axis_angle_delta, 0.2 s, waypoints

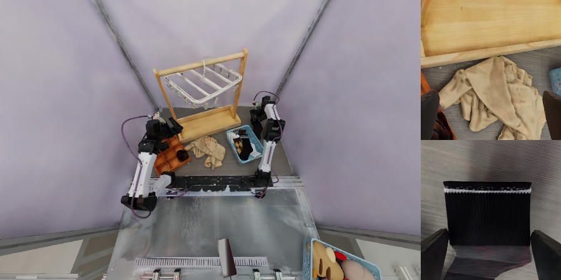R 513 -377 62, 34 13 -93, 27 -96 -4, 72. L 272 245 298, 86 -18 -49, 9 -88 47, 88. Camera -188 4 950, 50 2 -86, -1 -100 -3

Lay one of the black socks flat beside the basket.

right position: 0.6 0.0 0.8; rotation: -0.07 -0.97 0.25 1.9; gripper: 6.7
left rotation: 0.40 -0.85 -0.34 0.1
